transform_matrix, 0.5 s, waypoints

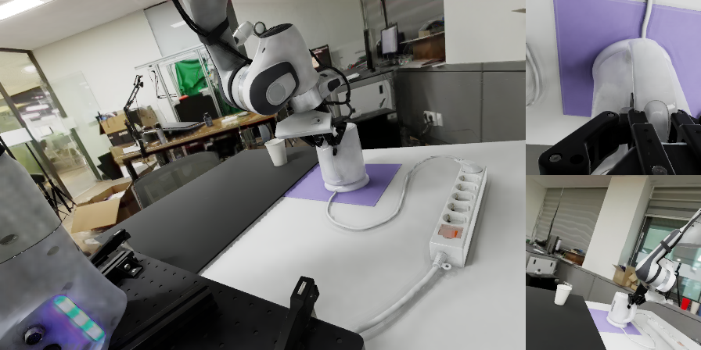R 631 -112 143, 42 2 -91, -5 100 0, 19. Camera -4 -418 382, 70 63 -34, 56 -78 -28
matrix: -0.906 -0.054 0.419 0.631 -0.050 0.999 0.021 -0.112 -0.419 -0.002 -0.908 0.143; gripper: 0.019

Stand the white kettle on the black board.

matrix: -0.907 -0.053 0.419 0.633 -0.048 0.999 0.022 -0.112 -0.419 0.000 -0.908 0.186; gripper: 0.000
